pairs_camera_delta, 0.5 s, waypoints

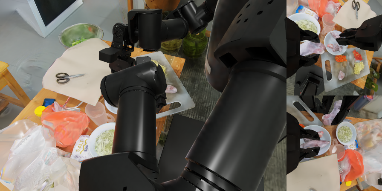R -103 -2 801, -17 85 49, -90 -34 27, 26. L -19 66 739, -18 30 94, 97 -8 21, 46. Camera 715, 0 -62 -78

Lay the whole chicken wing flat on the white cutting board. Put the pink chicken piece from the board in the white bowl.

R: position x=-2 y=+9 z=+11 rotation rx=-0.1 ry=-0.1 rz=+0.1 grip=-10 | L: position x=+1 y=+0 z=+0 rotation rx=-0.1 ry=+0.1 rz=+0.0 grip=-9
